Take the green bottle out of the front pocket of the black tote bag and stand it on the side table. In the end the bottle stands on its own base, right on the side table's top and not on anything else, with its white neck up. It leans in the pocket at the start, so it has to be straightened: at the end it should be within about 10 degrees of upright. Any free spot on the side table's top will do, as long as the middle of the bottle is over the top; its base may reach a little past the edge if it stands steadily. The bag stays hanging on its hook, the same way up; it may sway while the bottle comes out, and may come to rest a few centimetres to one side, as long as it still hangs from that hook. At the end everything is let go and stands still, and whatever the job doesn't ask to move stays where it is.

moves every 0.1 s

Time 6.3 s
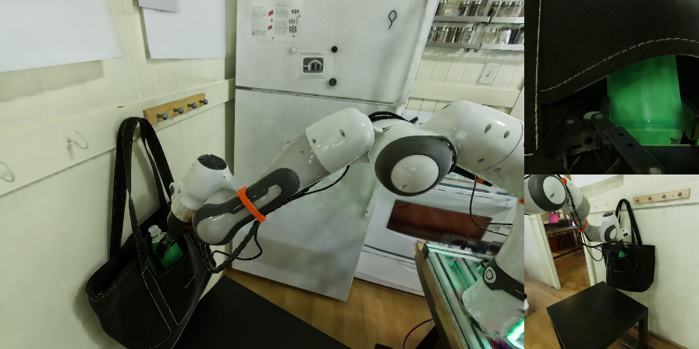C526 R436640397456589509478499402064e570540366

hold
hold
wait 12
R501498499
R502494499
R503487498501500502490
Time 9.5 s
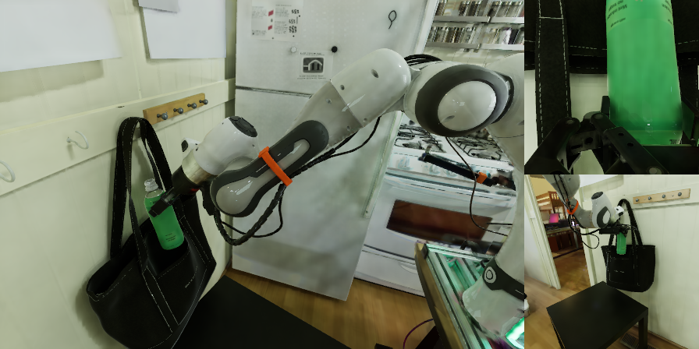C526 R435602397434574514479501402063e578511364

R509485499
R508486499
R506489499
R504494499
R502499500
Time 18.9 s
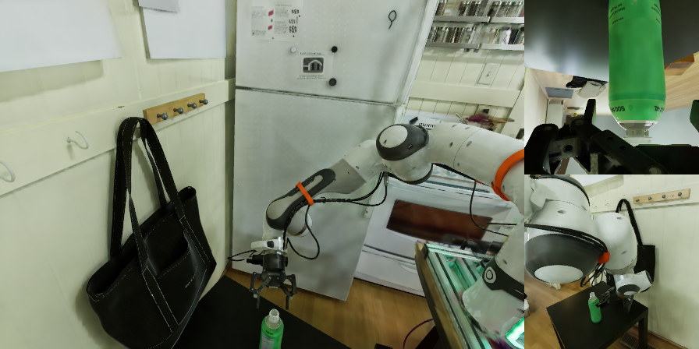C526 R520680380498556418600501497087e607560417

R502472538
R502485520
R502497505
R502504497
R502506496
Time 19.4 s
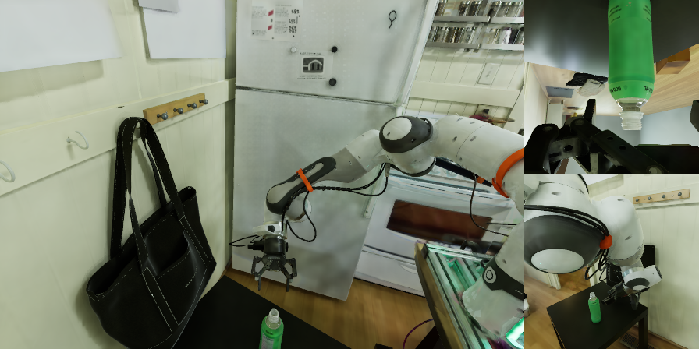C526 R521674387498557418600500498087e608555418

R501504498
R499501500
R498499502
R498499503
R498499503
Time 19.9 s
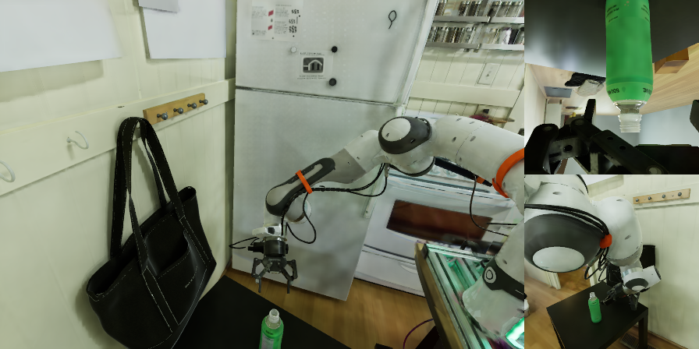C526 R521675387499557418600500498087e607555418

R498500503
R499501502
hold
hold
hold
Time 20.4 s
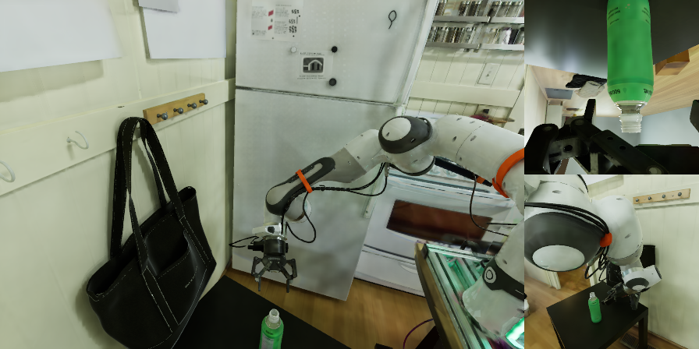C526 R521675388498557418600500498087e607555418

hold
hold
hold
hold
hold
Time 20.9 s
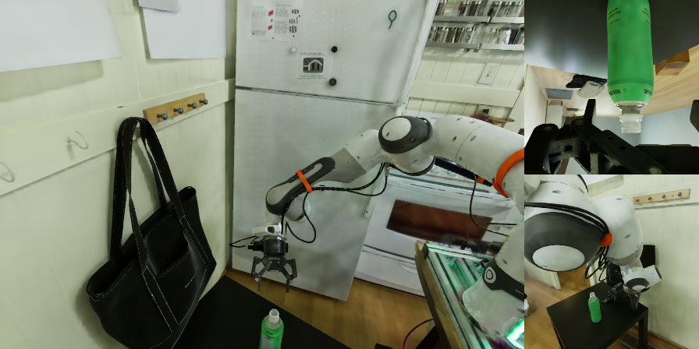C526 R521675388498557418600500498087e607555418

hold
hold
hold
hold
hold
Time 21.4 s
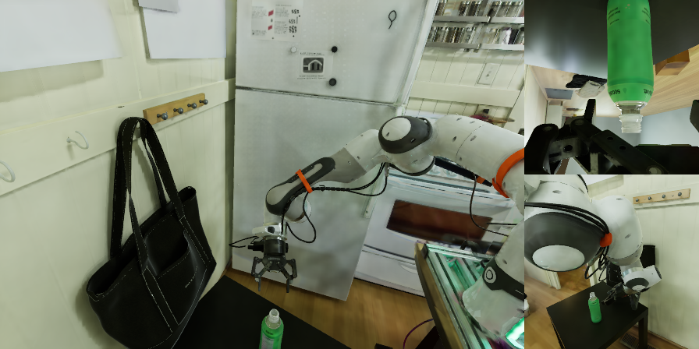C526 R521675387498557418600500498087e607555418

done
